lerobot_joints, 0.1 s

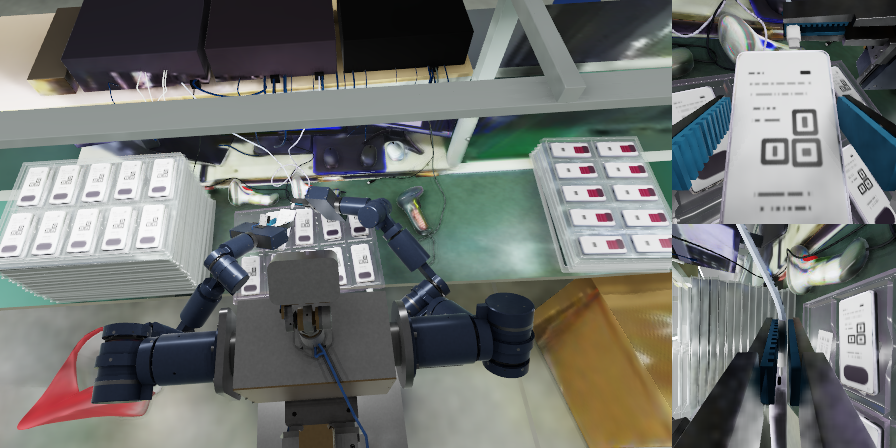R joints 137 -110 60 58 49 -47 -140, 545 64 124, 36 87 -34, 3 -38 -93, 6. L joints -95 -96 144 -124 13 78 -36, 473 109 118, 65 -51 -56, -38 -86 33, 62. Camera -197 -49 1278, 49 -1 -87, -6 -100 -2
{"right_j1.pos": 136.9, "right_j2.pos": -110.2, "right_j3.pos": 60.1, "right_j4.pos": 58.1, "right_j5.pos": 49.0, "right_j6.pos": -47.2, "right_j7.pos": -140.1, "right_grip.pos": 7, "left_j1.pos": -94.9, "left_j2.pos": -95.9, "left_j3.pos": 144.0, "left_j4.pos": -124.3, "left_j5.pos": 13.4, "left_j6.pos": 77.7, "left_j7.pos": -36.5, "left_grip.pos": 67}

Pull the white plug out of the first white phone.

{"right_j1.pos": 140.3, "right_j2.pos": -109.9, "right_j3.pos": 61.5, "right_j4.pos": 53.6, "right_j5.pos": 52.5, "right_j6.pos": -46.9, "right_j7.pos": -143.1, "right_grip.pos": 0, "left_j1.pos": -94.9, "left_j2.pos": -95.9, "left_j3.pos": 144.0, "left_j4.pos": -124.3, "left_j5.pos": 13.4, "left_j6.pos": 77.7, "left_j7.pos": -36.5, "left_grip.pos": 50}
